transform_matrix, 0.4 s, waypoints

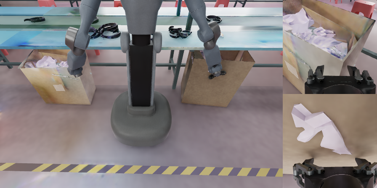R 149 -735 -329, 49 -51 -71, -10 -84 54, 103. L 139 606 -249, 72 40 -57, 54 -83 11, 61. Camera -964 -7 554, 71 0 -71, 1 -100 0
right matrix: 0.869 -0.101 0.485 0.149 0.189 -0.838 -0.512 -0.735 0.458 0.536 -0.709 -0.329; gripper: 0.103
left matrix: 0.428 0.544 0.722 0.139 0.384 -0.833 0.399 0.606 0.818 0.106 -0.565 -0.249; gripper: 0.061

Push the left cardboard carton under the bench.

right matrix: 0.865 -0.105 0.491 0.153 0.189 -0.838 -0.512 -0.734 0.465 0.536 -0.705 -0.326
left matrix: 0.431 0.543 0.721 0.139 0.384 -0.833 0.398 0.606 0.817 0.106 -0.567 -0.249; gripper: 0.060
